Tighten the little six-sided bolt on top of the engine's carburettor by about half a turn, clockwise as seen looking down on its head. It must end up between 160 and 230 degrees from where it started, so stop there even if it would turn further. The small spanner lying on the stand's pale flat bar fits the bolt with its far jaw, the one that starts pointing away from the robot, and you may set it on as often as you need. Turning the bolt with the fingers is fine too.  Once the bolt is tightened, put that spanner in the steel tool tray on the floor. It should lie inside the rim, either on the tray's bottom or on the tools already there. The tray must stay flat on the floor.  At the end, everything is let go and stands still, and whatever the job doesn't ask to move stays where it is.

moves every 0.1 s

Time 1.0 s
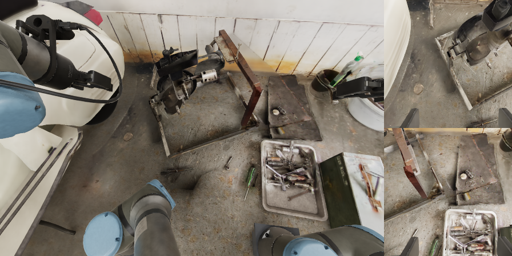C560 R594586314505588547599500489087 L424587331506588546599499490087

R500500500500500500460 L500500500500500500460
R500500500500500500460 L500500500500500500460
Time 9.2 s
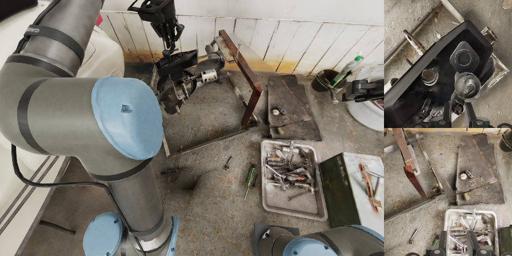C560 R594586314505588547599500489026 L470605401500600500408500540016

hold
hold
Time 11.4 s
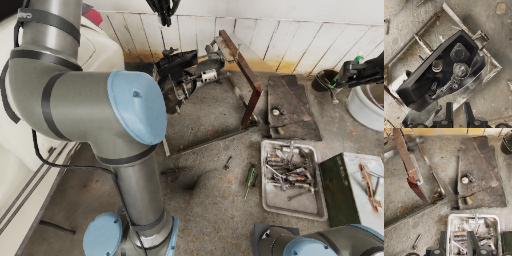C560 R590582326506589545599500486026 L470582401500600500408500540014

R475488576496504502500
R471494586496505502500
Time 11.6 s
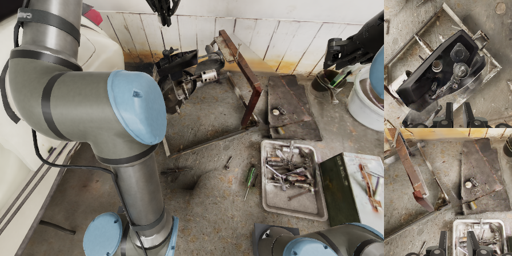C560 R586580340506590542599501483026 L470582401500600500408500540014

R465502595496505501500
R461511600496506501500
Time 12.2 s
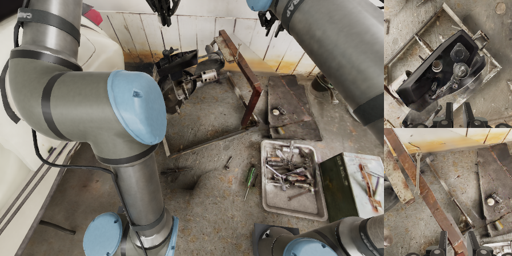C560 R562592394508594534596501472026 L470582401500600500408500540014

R457553578497505500500
R462552565497504500500
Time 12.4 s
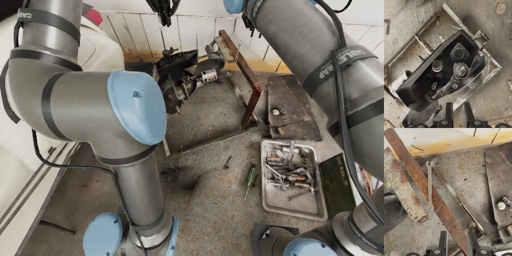C560 R554602408509594531595501469026 L470582401500600500408500540014

R468547552498504500500
R475537537498503500500
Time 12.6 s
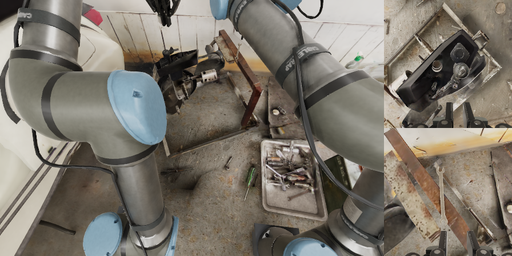C560 R550609416510595530594501467026 L470582401500600500408500540014

R483524522
R492511509
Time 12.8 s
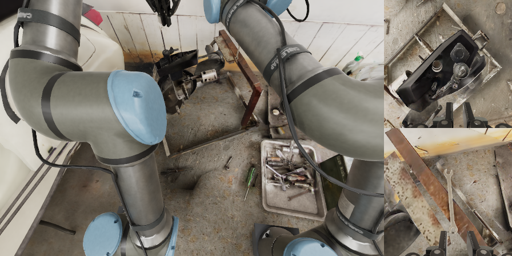C560 R546614420511595529594500466026 L470582401500600500408500540014

R497503502
hold
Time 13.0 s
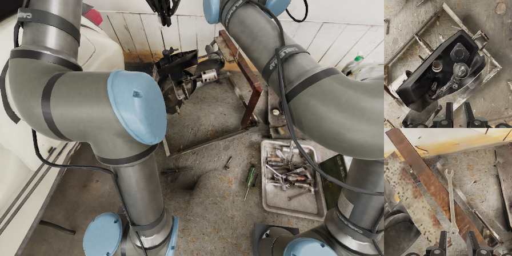C560 R546614421511595529594500466026 L470582401500600500408500540014

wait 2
R499505506498500500500
R502518518495498501500
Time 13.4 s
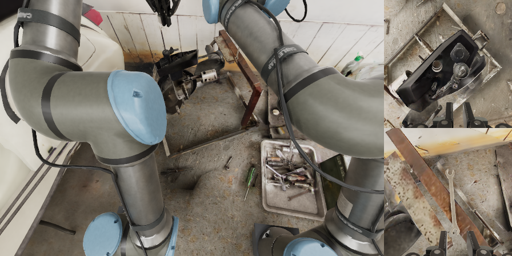C560 R545616422510595528594500466026 L470582401500600500408500540014

R506534531491496503500
R513547536488494504500
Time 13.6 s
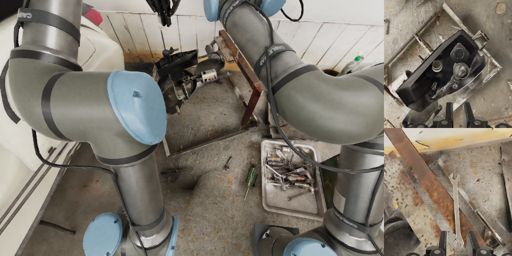C560 R546622428508597522595499469026 L470582401500600500408500540014

R514548532488495504500
R512536521492496503500
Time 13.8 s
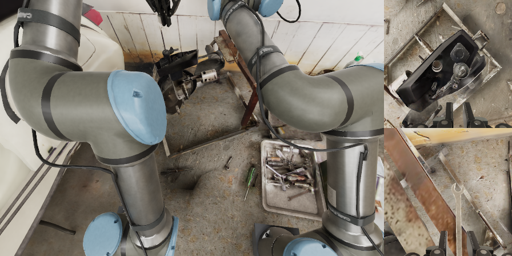C560 R549631434505599515596500472026 L470582401500600500408500540014

R507518509496499502500
R503505502
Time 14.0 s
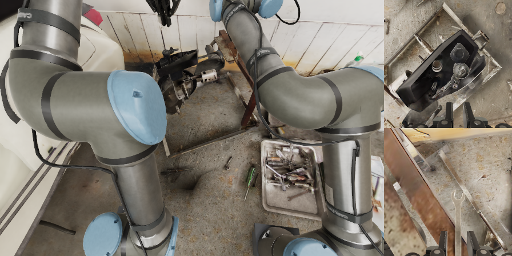C560 R549633435504599513596500473026 L470582401500600500408500540014

R502501500
R502500500
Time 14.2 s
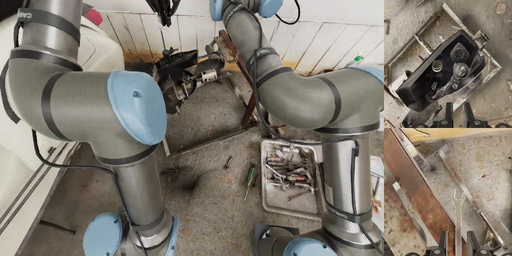C560 R549633435504599513596500473026 L470582401500600500408500540014

R502500500
R502500500
hold
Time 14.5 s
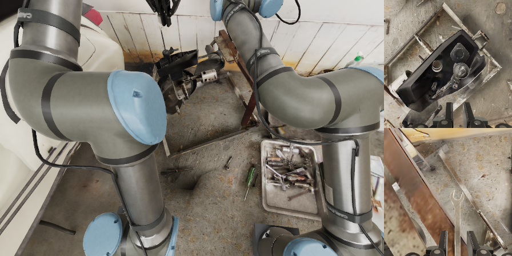C560 R550633435504599513596500473026 L470582401500600500408500540014

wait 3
R500502500
R500503500
R500504500
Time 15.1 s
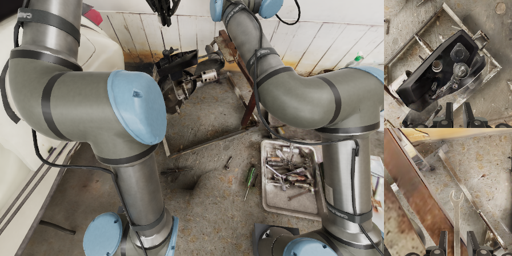C560 R550634435504599513596500473026 L470582401500600500408500540014

R500503500
R500502500
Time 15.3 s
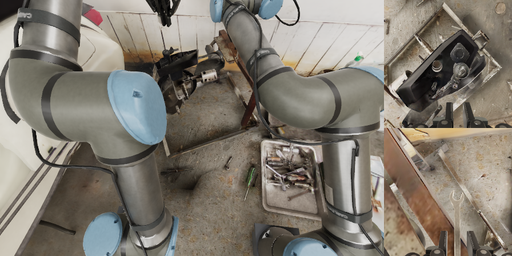C560 R550635435504599513596500473026 L470582401500600500408500540014

R500502500
R500502500
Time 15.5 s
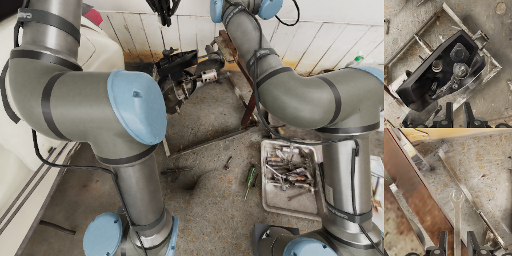C560 R550635436504599513596500473026 L470582401500600500408500540014

R501502500
R500502500
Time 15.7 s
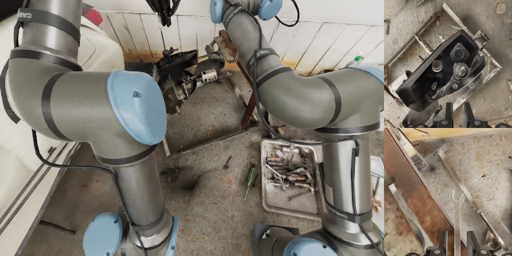C560 R550635436504599513596500473026 L470582401500600500408500540014

R500502499
R500502499
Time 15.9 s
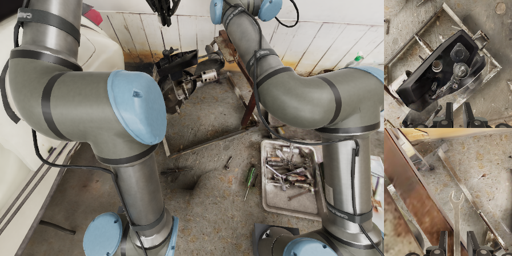C560 R550636435504599513596500473026 L470582401500600500408500540014

R500501500
R500499500501500500474
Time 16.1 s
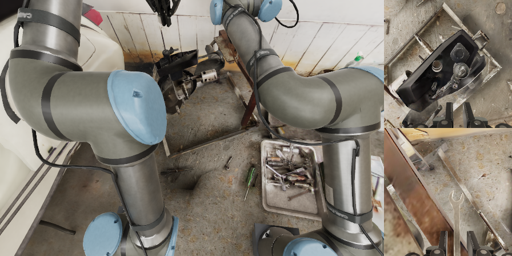C560 R550637436504599513596500473025 L470582401500600500408500540014

R500499500501500500474
R500499499500500500475
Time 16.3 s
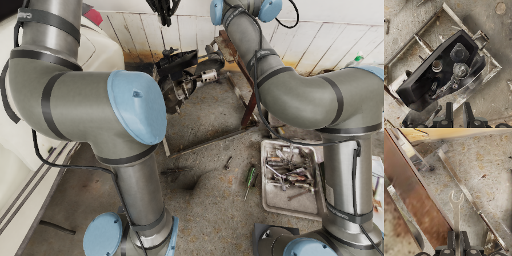C560 R550637435504599513596500473008 L470582401500600500408500540014

R499499500500500500491
R499499500500500500493
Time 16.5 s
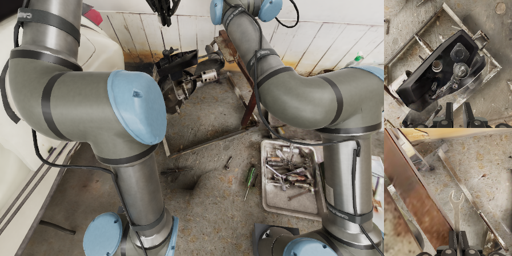C560 R550636435504599513596500473007 L470582401500600500408500540014

R499500500500500500493
R499499500500499500493
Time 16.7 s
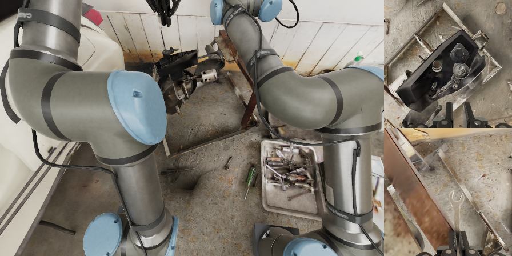C560 R550636435504599513596500473007 L470582401500600500408500540014

hold
R499493500
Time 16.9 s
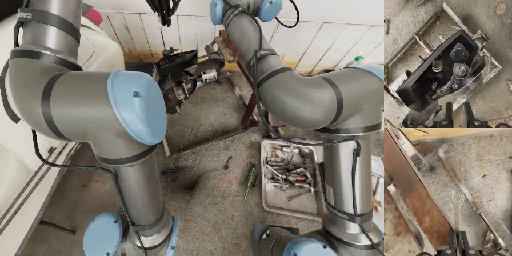C560 R550636435504599513596500473007 L470582401500600500408500540014

R500487500
R500484500
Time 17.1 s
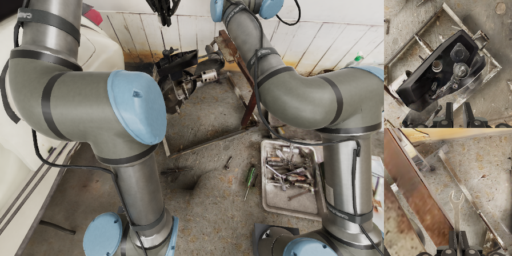C560 R550634435503599513596500473007 L470582401500600500408500540014

R500485500
R500485500
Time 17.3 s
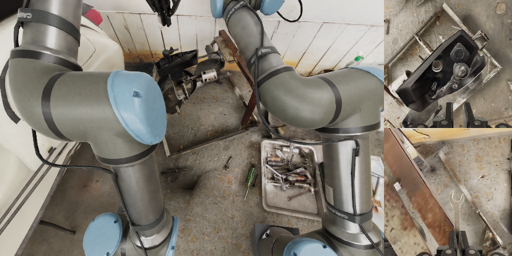C560 R550630435503599513596500473007 L470582401500600500408500540014

R500486500
R499492500
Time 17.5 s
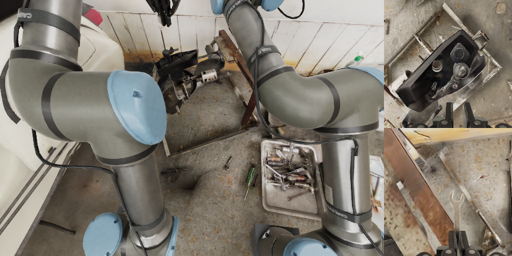C560 R550628435503599513596500473007 L470582401500600500408500540014

R499497500
hold
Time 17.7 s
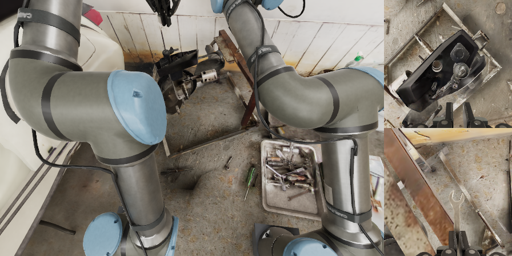C560 R550627435503599513596500473007 L470582401500600500408500540014

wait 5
R501500499
R504500498500498499493
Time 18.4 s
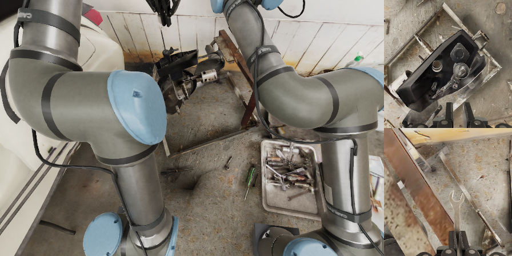C560 R550628435504599513596500474007 L470582401500600500408500540014

R510499495500496499493
R516495492500494499493
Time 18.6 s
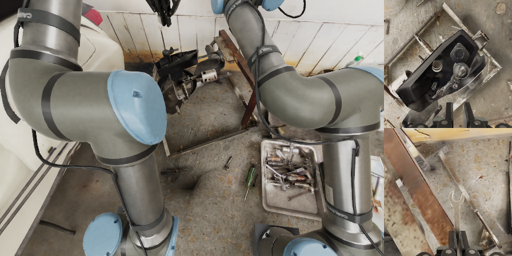C560 R551628434504599513597499477007 L470582401500600500408500540014

R523494488499492500493
R527494485499490500493
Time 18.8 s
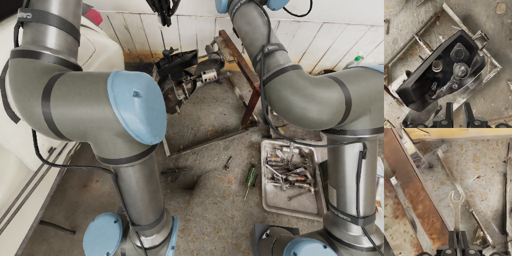C560 R555627432503599512598499482007 L470582401500600500408500540014

R531494481499488499493
R534494477499487499493
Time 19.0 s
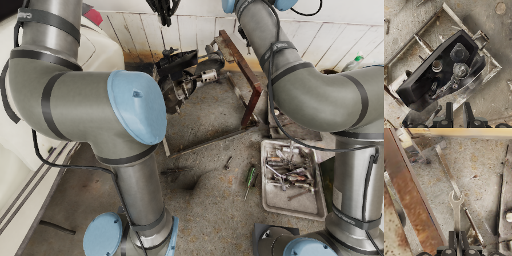C560 R561626429503599512600498490007 L470582401500600500408500540014

R537494473499485499493
R540495469498484500493
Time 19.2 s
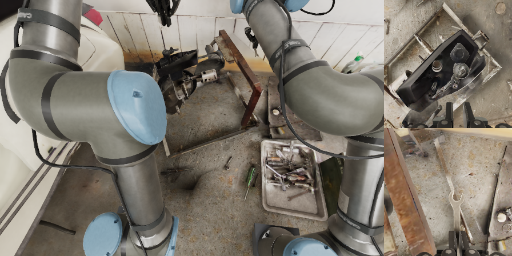C560 R567626424502599511600498500007 L470582401500600500408500540014

R542496464498482500493
R543497460498482500493
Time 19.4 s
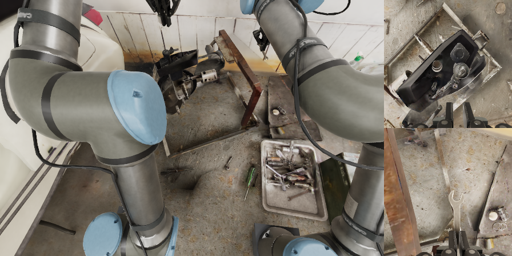C560 R575626417501600509599498512007 L470582401500600500408500540014

R543499455499480500493
R543500451499480500493
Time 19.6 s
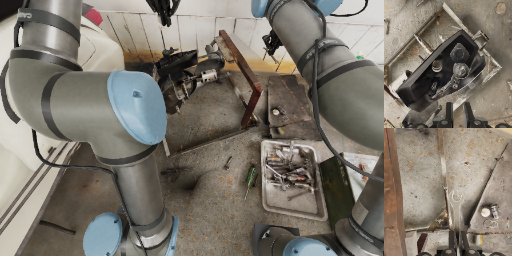C560 R582626409500600508597498525007 L470582401500600500408500540014

R543502446499479500493
R541504442499478500493
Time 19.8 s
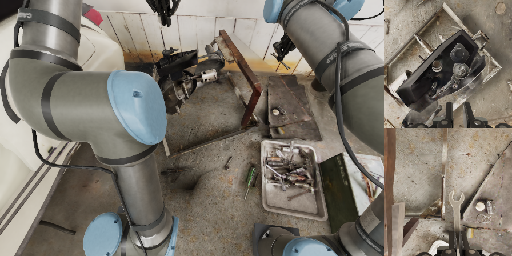C560 R590627399499600507592498538007 L470582401500600500408500540014

R539507437499477500493
R537509434499477501493
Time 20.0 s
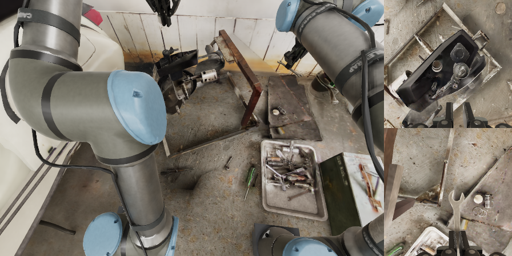C560 R597628387498600506586499552007 L470582401500600500408500540014

R535511432500478501493
R531513430500478501493
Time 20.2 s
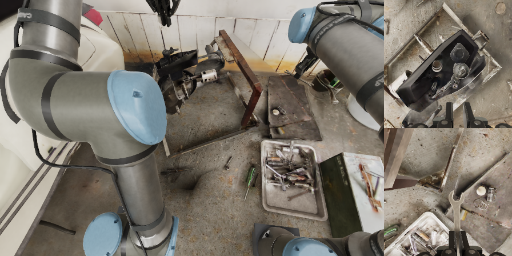C560 R603631375496600505577500564007 L470582401500600500408500540014

R528516428500478501493
R524518427500478502493
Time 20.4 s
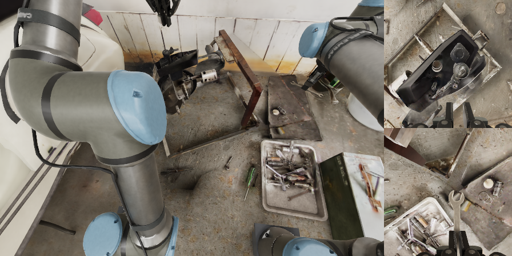C560 R607633365495600505570500572007 L470582401500600500408500540014

R521519427500478502493
R517520428501479502493
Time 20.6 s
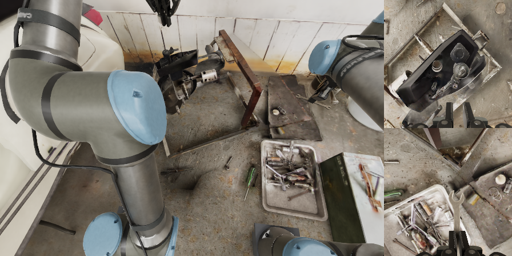C560 R612638348493600503556501583007 L470582401500600500408500540014

R514522430501480501493
R511523432501481502493
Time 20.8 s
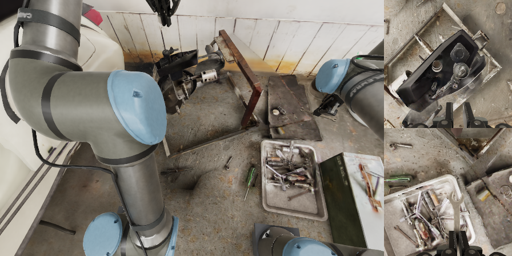C560 R614642335491600503545501589007 L470582401500600500408500540014

R508523435501481502493
R506523438501483502493
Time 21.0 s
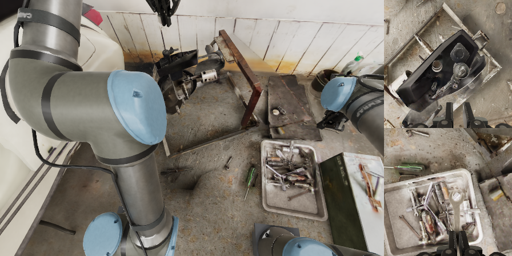C560 R616647323489599502533502594007 L470582401500600500408500540014

R503523442501484501493
R501521447501486501493
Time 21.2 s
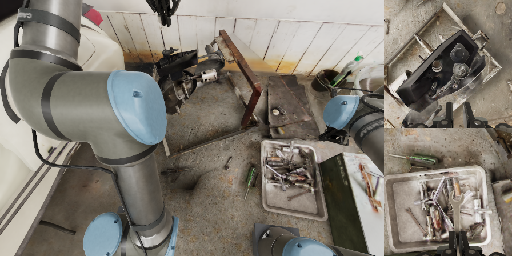C560 R616651313489599501524502597007 L470582401500600500408500540014

R500520453501487501493
R500518459501489502493
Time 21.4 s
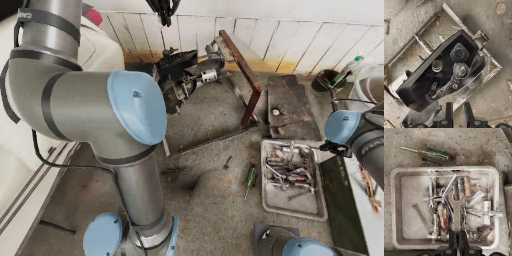C560 R616655305488599501515501599007 L470582401500600500408500540014

R499516466501491501493
R499512473501493501493
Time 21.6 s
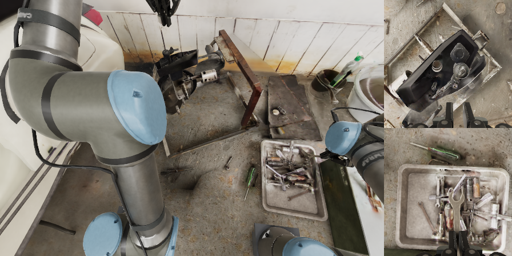C560 R616657299487599500510501600007 L470582401500600500408500540014

R499509480501495500493
R500505487501497500493
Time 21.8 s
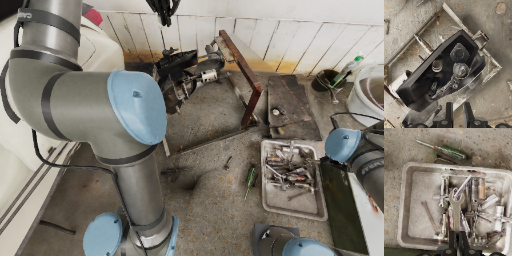C560 R616659295486599500506500600007 L470582401500600500408500540014

R500502494
R501500498
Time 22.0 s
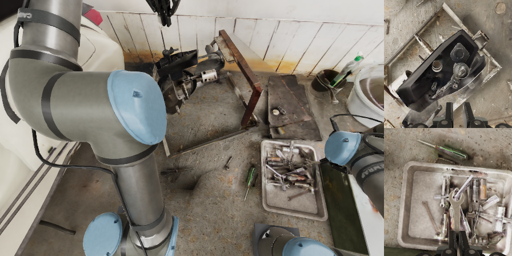C560 R616659295486599501506500600007 L470582401500600500408500540014

hold
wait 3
R501503500
